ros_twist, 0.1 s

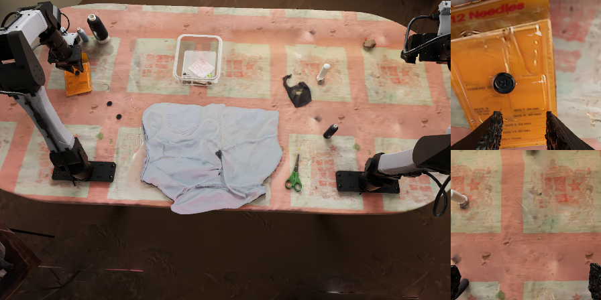R 275 -514 306, 47 -1 -88, -1 -100 1, 94. L 368 552 49, -1 -2 -100, 12 -99 2, 34. Camera -266 -6 962, 35 1 -94, 4 -100 0

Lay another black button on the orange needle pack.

right_twist: {linear: {x: 0.000, y: 0.000, z: 0.000}, angular: {x: 0.00, y: 0.00, z: 0.00}}
right_gripper: {position: 0.094}
left_twist: {linear: {x: -0.088, y: -0.100, z: -0.004}, angular: {x: 0.00, y: -0.01, z: -0.13}}
left_gripper: {position: 0.035}
